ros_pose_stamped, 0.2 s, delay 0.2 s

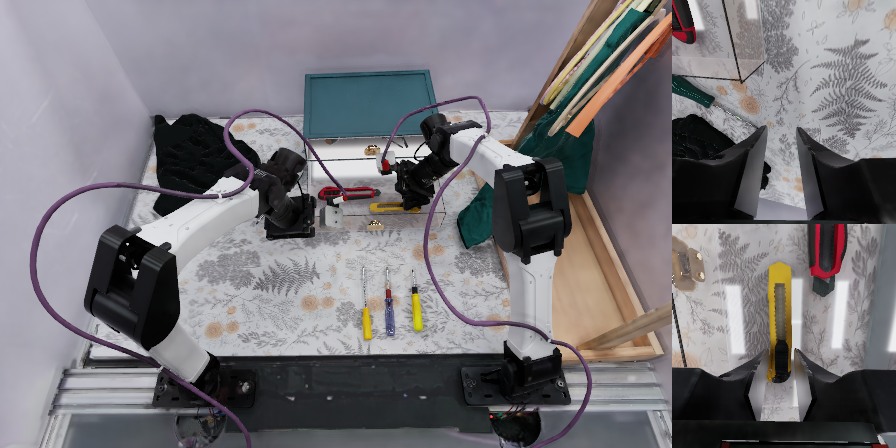R 429 -129 39, 0 58 -82, 100 0 0, 29. L 316 149 102, 22 -24 -95, -97 1 -23, 29. Camera -129 20 853, 52 2 -85, 0 -100 -3
right_pose: {position: {x: 0.4289, y: -0.1292, z: 0.0391}, orientation: {x: -0.674, y: -0.673, z: -0.214, w: 0.217}}
right_gripper: {position: 0.0286}
left_pose: {position: {x: 0.3163, y: 0.1487, z: 0.1020}, orientation: {x: 0.685, y: -0.709, z: 0.165, w: 0.006}}
left_gripper: {position: 0.0291}

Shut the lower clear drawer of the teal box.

right_pose: {position: {x: 0.4481, y: -0.1341, z: 0.1429}, orientation: {x: -0.777, y: -0.545, z: -0.298, w: 0.105}}
right_gripper: {position: 0.0295}
left_pose: {position: {x: 0.4100, y: 0.1802, z: 0.1118}, orientation: {x: 0.873, y: -0.403, z: 0.248, w: 0.121}}
left_gripper: {position: 0.0451}
